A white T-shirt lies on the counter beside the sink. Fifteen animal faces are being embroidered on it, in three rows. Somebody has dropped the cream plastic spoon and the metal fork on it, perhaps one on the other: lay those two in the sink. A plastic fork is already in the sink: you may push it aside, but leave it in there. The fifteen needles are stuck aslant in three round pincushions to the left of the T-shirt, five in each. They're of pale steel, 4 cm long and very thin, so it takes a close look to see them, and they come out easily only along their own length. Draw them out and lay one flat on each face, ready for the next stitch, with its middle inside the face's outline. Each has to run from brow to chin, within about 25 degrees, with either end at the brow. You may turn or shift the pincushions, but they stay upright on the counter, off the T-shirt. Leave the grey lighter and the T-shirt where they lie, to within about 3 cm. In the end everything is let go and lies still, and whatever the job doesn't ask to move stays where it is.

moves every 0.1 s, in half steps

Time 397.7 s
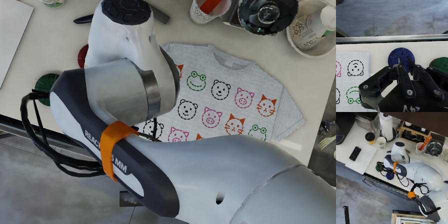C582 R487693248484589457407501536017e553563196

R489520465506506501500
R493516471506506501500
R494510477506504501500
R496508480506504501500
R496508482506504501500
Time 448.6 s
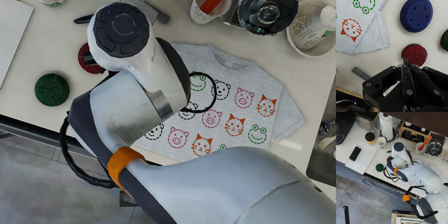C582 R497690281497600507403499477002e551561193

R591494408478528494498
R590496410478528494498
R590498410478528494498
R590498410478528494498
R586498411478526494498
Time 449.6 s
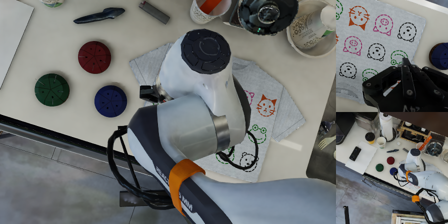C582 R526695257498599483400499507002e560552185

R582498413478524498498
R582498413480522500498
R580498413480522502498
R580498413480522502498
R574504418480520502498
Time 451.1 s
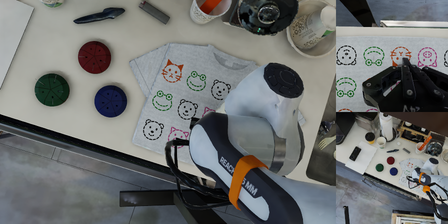C582 R551703234488593465405500532002e568549183

R509520487
R507514489
R507510491
R505506492
R505504492
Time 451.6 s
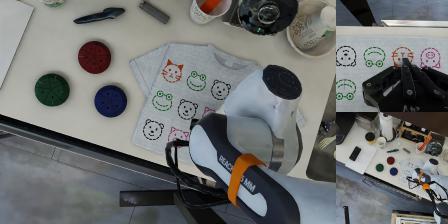C582 R552705233488593465405500532002e568550184

R505502492
R505502492
R505502494
R500502496
hold
hold
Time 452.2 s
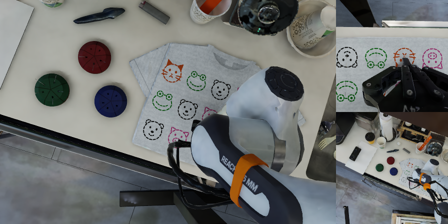C582 R552705232488593464405500532002e569550184

hold
hold
hold
hold
R502500500500500498515
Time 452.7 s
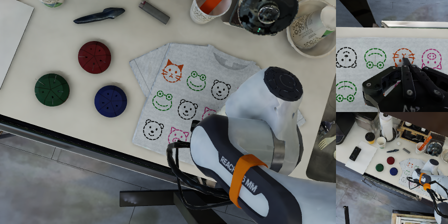C582 R552705232488593464405500532002e569550184

R502500500500500498515
R502500500500500498513
hold
R498480502498502498500
R493458505
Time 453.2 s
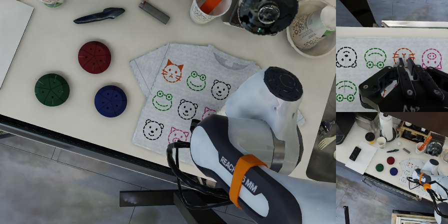C582 R552705232488593465405500532017e569550183

R474438522498510500500
R457420536498518500500
R440420547496526500500
R427428552496530502500
R419440553494532503500
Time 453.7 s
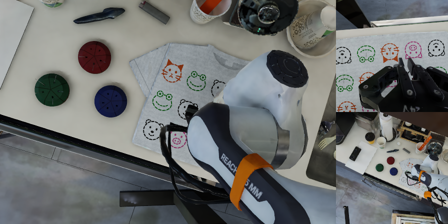C582 R545695240485593468409500542017e568548180

R415456555492536503500
R415468557492538503500
R412482560492540503500
R412492562490542505500
R410500564490542505500
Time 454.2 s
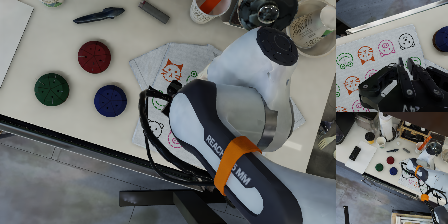C582 R531690251477593472422499562017e566549182

R410502566490544505500
R409502570491544505500
R407502572493544505500
R407502574495544506500
R409504574495544506500
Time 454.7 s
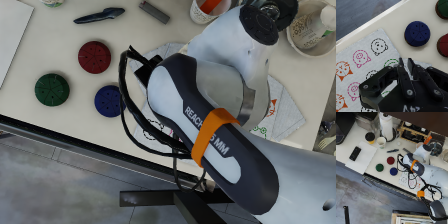C582 R517690263468592477441499581017e563554188

R409504574495542506500
R409504574495542506500
R409504574495544506500
R413504571496542504500
R431504556496532504500
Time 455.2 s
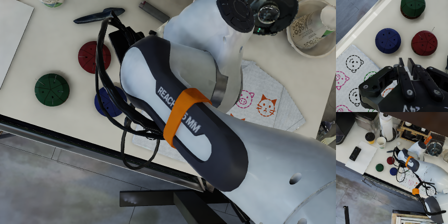C582 R504690274462591485463499593017e559559193

R437504549496526504500
R446504543498524504500
R450502542498522504500
R455502536498520504500
R459502530498518504500
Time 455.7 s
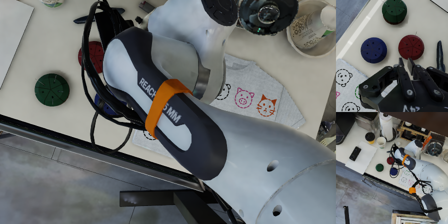C582 R497690281459591490475500597017e556562196

R468502523498514504500
R472502520498512504500
R472500520498510504500
R470500521498512504500
R468500521498512502500
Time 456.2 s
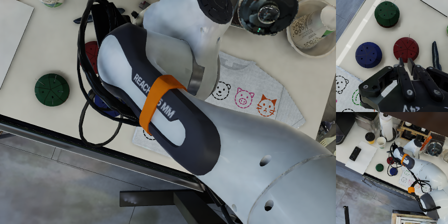C582 R494690283458590492481500598017e555563197

R470502519498510502500
R475502514498508502500
R481502512498506502500
R485502511
R485502509
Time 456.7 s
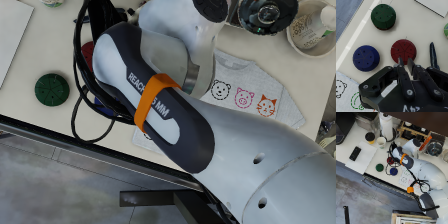C582 R492690284458590493483500599017e554564198

R485500509
R488500505
R492500503
R496500500
hold
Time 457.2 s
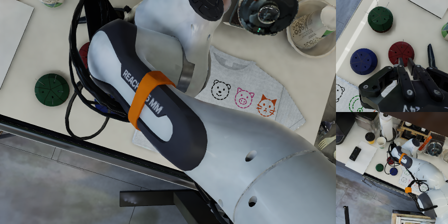C582 R491690286457590494485500599017e553565198

hold
hold
R500498496
R500498496
hold
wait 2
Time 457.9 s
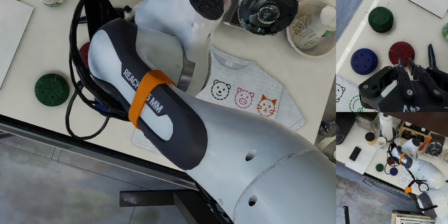C582 R491690285457590493485501599017e552565198

hold
R480504496
R460512494
R448522493
R444530493
R450532498
R459530504
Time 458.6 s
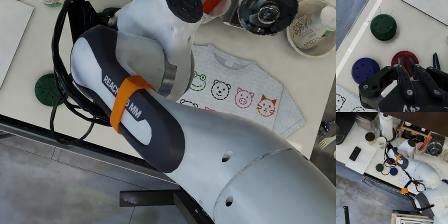C582 R483693282457590490483503599017e549567199

R469526509504500500500
R473522512
R477520512
R477518510506502501500
R477518510506502501500
